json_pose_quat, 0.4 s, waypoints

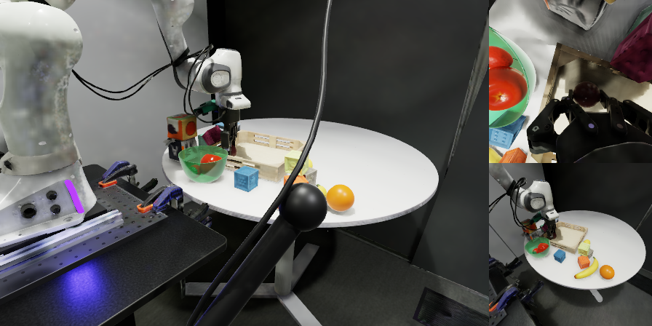R 581 63 35, 0 0 -100, 87 49 0, 54. Camera -168 -680 437, 69 62 -39, 67 -74 0
{"arm": {"position": [0.581, 0.063, 0.035], "rotation": [0.000, 0.504, 0.864, 0.000], "gripper": 0.054}}

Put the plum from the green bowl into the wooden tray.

{"arm": {"rotation": [0.001, 0.503, 0.864, 0.000], "gripper": 0.084}}
